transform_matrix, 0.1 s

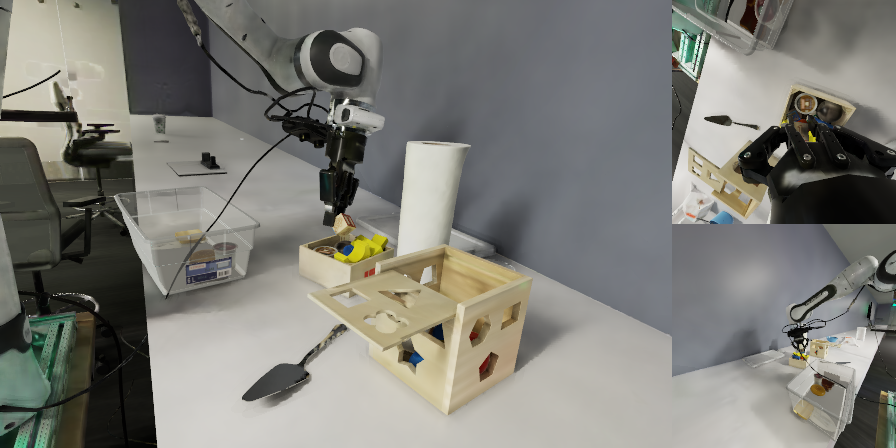R 540 52 117, -23 -18 -96, 74 61 -29, 31. Camera 209 -628 359, 42 85 -31, 90 -43 5
matrix: -0.632 0.741 -0.228 0.540 0.775 0.606 -0.180 0.052 0.005 -0.290 -0.957 0.117; gripper: 0.031

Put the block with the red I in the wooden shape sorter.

matrix: -0.667 0.719 -0.197 0.531 0.745 0.646 -0.164 0.028 0.009 -0.256 -0.967 0.162; gripper: 0.000
